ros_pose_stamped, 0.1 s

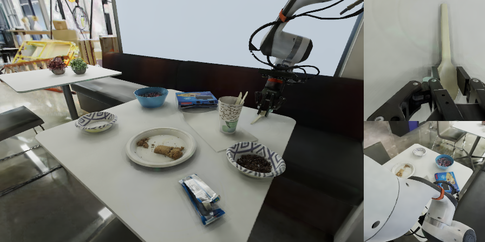R 434 -336 14, 6 51 -86, 99 -11 0, 30. Camera 268 471 345, 55 -70 -45, -79 -62 0
pose: {position: {x: 0.4338, y: -0.3358, z: 0.0143}, orientation: {x: -0.718, y: -0.644, z: -0.197, w: 0.175}}
gripper: {position: 0.0297}

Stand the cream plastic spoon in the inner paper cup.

pose: {position: {x: 0.4325, y: -0.3353, z: 0.0165}, orientation: {x: -0.720, y: -0.645, z: -0.190, w: 0.173}}
gripper: {position: 0.0002}
